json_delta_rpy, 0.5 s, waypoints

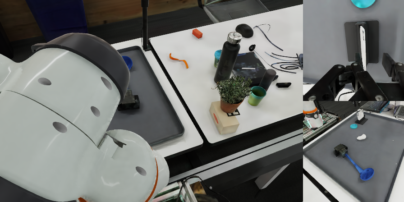R 332 285 157, 25 0 -97, -97 5 -25, 41. Camera -207 -11 869, 60 -22 -77, -34 -94 0

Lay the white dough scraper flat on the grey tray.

{"arm": {"position": {"x": 3.9, "y": 21.5, "z": -9.5}, "rotation": {"roll": -0.9, "pitch": -0.6, "yaw": 5.0}, "grip": 0.48}}
